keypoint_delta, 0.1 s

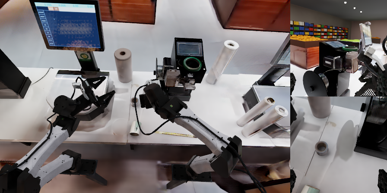R 52 691 465, -16 64 75, 97 -3 23, 93. L -148 569 433, 81 -26 53, 55 -2 -84, 94. Camera 1000, 2 83 55, 100 -3 0

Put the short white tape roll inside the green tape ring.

R487538517488485504496490510 L495483493501492492498490500
